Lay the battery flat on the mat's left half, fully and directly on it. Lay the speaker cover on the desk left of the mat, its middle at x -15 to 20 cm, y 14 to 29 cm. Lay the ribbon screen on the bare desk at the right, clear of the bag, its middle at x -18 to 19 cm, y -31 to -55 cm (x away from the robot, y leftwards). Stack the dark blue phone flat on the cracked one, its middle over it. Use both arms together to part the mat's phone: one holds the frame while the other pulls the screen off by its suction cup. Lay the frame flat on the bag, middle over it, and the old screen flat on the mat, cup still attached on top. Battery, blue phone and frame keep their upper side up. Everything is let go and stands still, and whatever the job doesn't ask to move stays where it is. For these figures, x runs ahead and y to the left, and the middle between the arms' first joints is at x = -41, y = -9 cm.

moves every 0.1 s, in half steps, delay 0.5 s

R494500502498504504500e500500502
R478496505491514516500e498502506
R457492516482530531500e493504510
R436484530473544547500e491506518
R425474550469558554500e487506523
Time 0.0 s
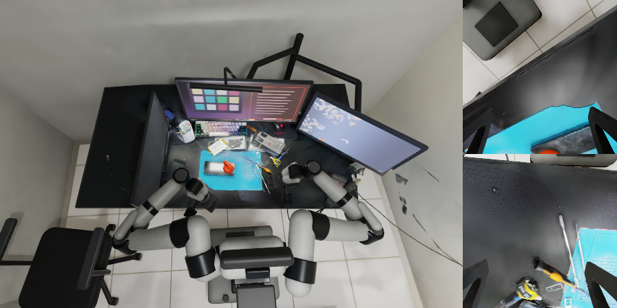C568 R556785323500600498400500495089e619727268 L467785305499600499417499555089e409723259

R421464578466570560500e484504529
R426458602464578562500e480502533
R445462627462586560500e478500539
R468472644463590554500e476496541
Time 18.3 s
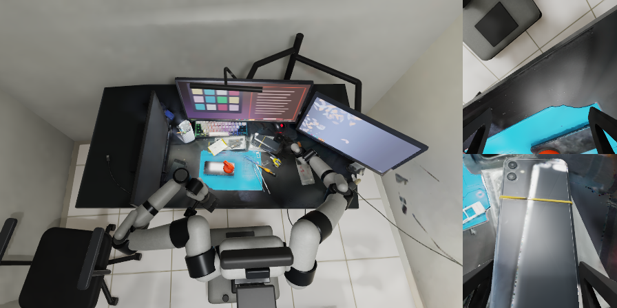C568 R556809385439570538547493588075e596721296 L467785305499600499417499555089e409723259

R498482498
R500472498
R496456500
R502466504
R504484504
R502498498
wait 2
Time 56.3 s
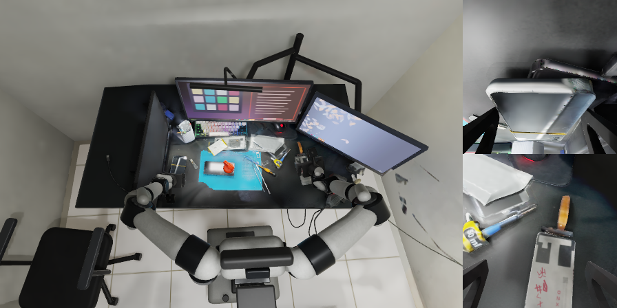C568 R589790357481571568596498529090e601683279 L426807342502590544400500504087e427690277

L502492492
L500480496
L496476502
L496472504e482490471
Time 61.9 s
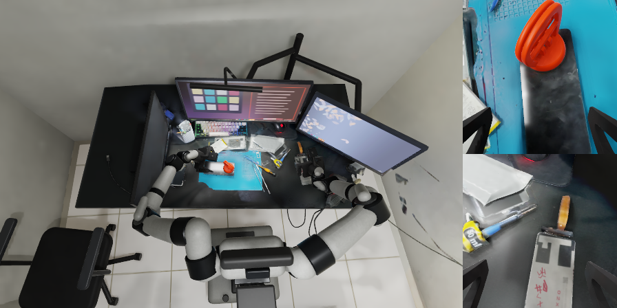C568 R589790357481571568596498529090e601683279 L477799357568573497487508401089e421734274

L496504500
L496504500
L496504500
L496504500
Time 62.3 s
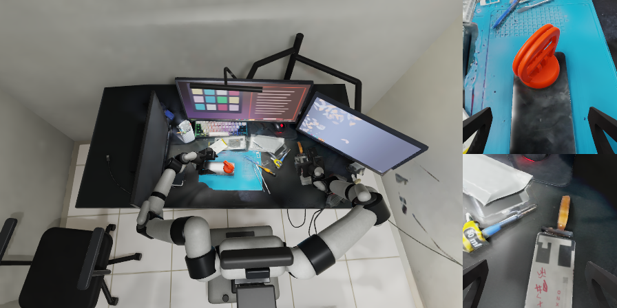C568 R589790357481571568596498529090e601683279 L479800355576565494492501400089e422739273

L498504500
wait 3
L498510500
L500516500
L500520498500498500500
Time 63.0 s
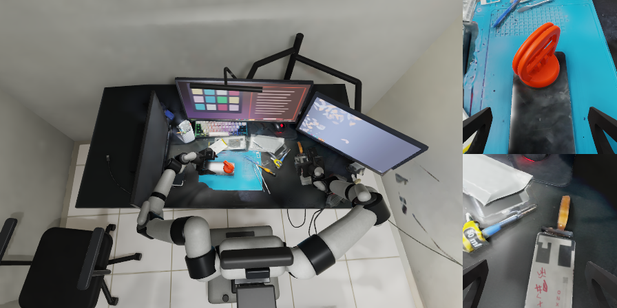C568 R589790357481571568596498529090e601683279 L478800355576565494492500400089e422740273

L504518498
L502516500
L502514502
L502508502
L502508502
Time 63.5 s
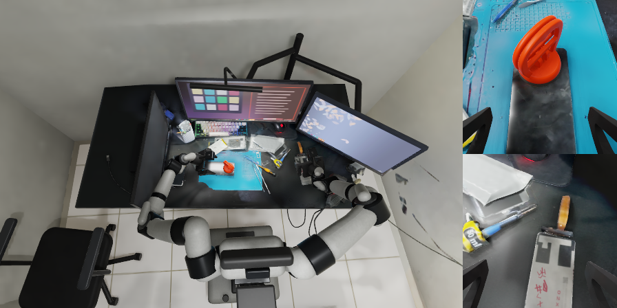C568 R589790357481571568596498529090e601683279 L478803354576565494494498400089e423740273

L502508502
L502510502
L502510502
L502508504
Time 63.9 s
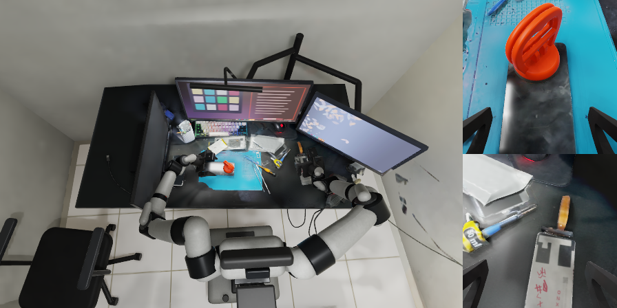C568 R589790357481571568596498529090e601683279 L478805354576565494494498400089e423742273

L502506504
L502506502
L502506502
L502508502
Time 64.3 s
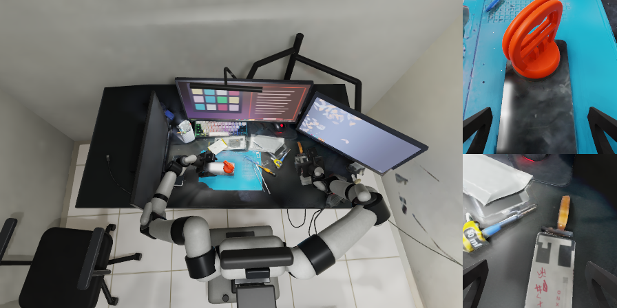C568 R589790357481571568596498529090e601683279 L478807354576565494494498400089e424743273

L502506504
L502504504
L502504502
L502506502
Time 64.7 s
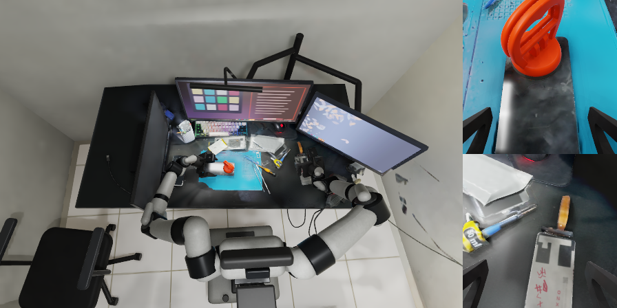C568 R589790357481571568596498529090e601683279 L478808354576565494494498400089e425743273

L502508502
L502506502
L502502502
hold
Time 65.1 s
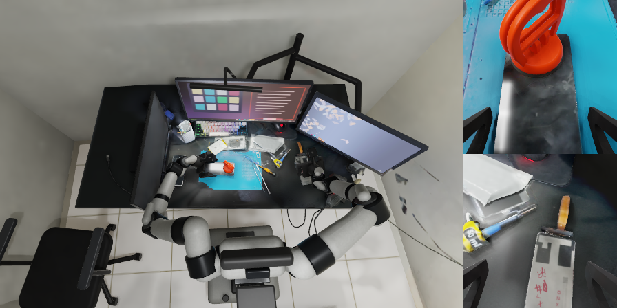C568 R589790357481571568596498529090e601683279 L478809354576565494494498400089e425744273

L502500502502500500495
L502500502502500500495
L502500502502498500495
L502500502500500500495
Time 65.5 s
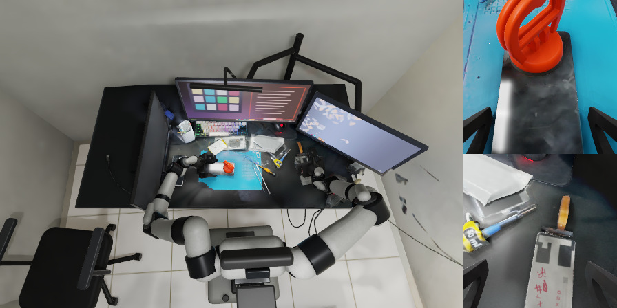C568 R589790357481571568596498529090e601683279 L478811354576564494494498400089e426745273

L500500498500500500495
L500500500500500500495
L500500500500500500495
L500500500500500500495
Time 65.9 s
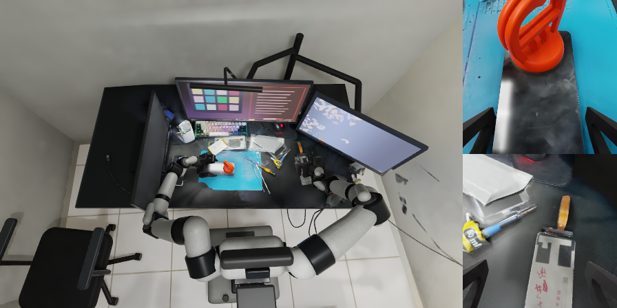C568 R589790357481571568596498529090e601683279 L478811354576565495495499400084e426745273

L500500500500500500495
L500500500500500500495
L500500500500500500495
L500498500500500500509
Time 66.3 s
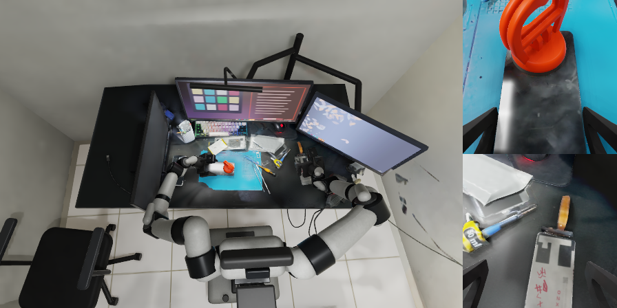C568 R589790357481571568596498529090e601683279 L478811355576565495495499400075e426745273

hold
hold
hold
hold
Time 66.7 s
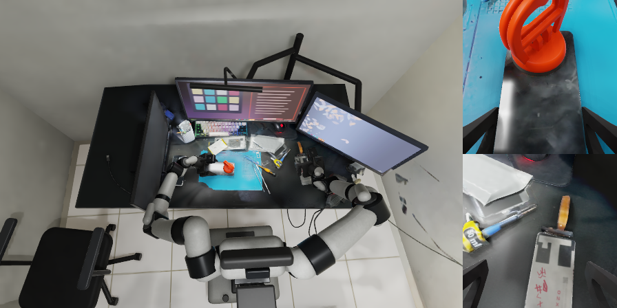C568 R589790357481571568596498529090e601683279 L478811355576565495495499400074e426745273

hold
R498500500500498502500e500500500
R492500502500494500500e500500502
R478496505500488498500e496498504
R468494506502482496500e494498506
R457490512504476494500e491498510
R449488511504472492500e489498511
R439486512507466490500e487496513
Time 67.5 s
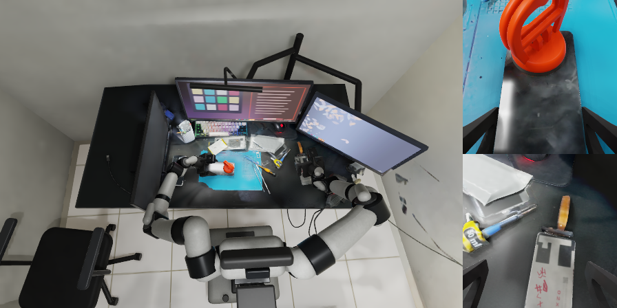C568 R589790357480571568595498530090e601682279 L478811355576565495495499400075e426745273

R435486512507462488500e485496513
R429488510507458486500e485496515
R426486506509456484500e483494515
R422486503511452485500e481494517
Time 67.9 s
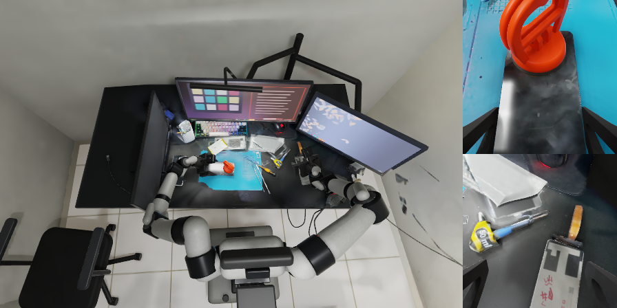C568 R582788358474570566590493543090e599682280 L478811355576565495495499400075e426745273

R422486501511450483500e479492517
R416486497511446481500e477492519
R416486495513444479500e475490519
R420490489515442475500e473490518
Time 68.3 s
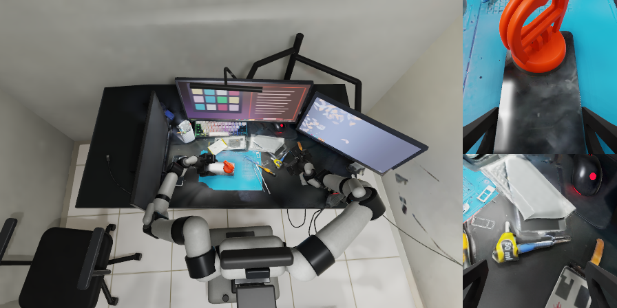C568 R569786360463570562573481566090e597681283 L478811355576565495495499400075e426745273

R423492485515442475500e471490518
R427492486518442473500e471490516
R429492486520440473500e469490516
R433494482520440471500e467490516
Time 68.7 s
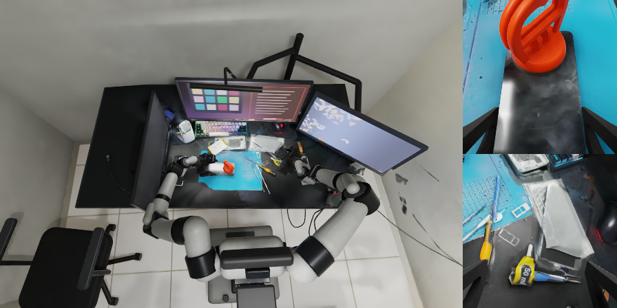C568 R553783360452570552541466584090e592680286 L478811355576565495495499400075e426745273

R435498480520438471500e467490516
R441496485522438471500e465490514
R445498483524440471500e465490514
R449498485524440471500e463488512
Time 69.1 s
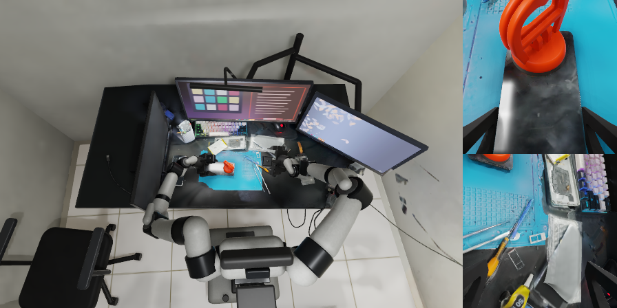C568 R539781357446574540497450587090e587678290 L478811355576565495495499400075e426745273

R453496489526440469500e463488512
R454498491528442472500e463488510
R460498496528444472500e463490508
R460496496528444474500e463490508
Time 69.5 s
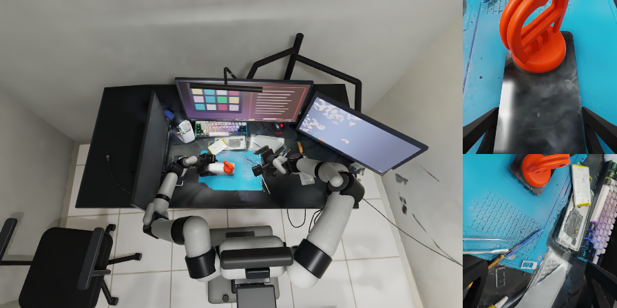C568 R527781353447580529451444567090e580676293 L478811355576565495495499400075e426745273

R460494500530446474500e464490506
R464494504529448476500e466490504
R466494504527450476500e468492504
R466492504527454478500e468492502
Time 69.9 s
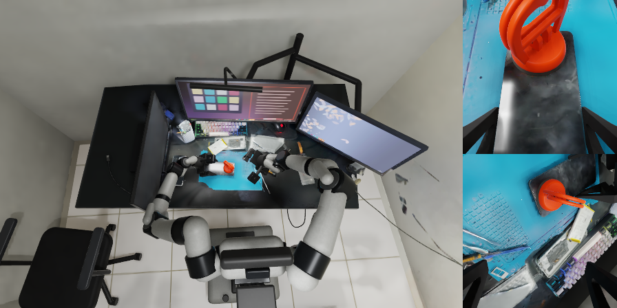C568 R519781350453585523420448529090e573674295 L478811355576565495495499400075e426745273

R468492506527456480500e468492502
R467492508525458481500e470492500
R466492506523460481500e472494500
R468490506523464483500e474494500
